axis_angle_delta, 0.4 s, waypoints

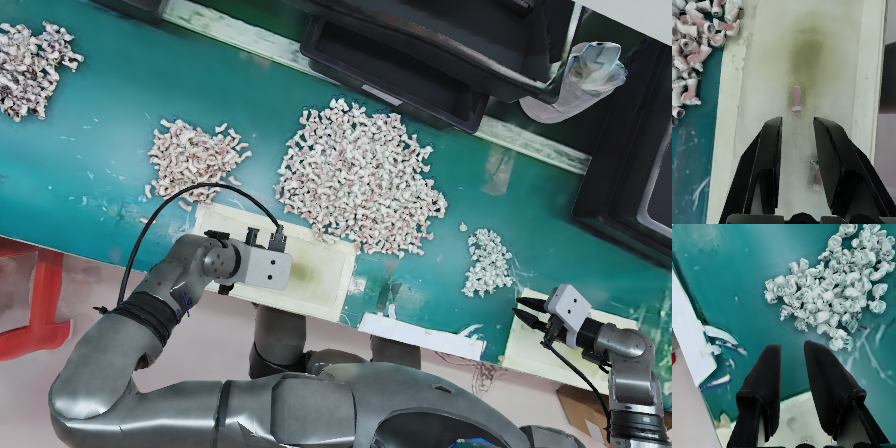R 154 -244 62, 10 55 -83, 90 -41 -16, 16. L 113 197 41, 5 -54 -84, -100 -8 -1, 21. Camera 162 241 735, 6 -20 -98, 27 -94 20

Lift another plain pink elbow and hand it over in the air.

right position: 2.6 10.2 -0.8; rotation: 0.05 -0.32 0.95 7.7; gripper: 1.7
left position: 0.1 -1.3 -1.8; rotation: -0.71 -0.35 -0.61 0.7; gripper: 2.1
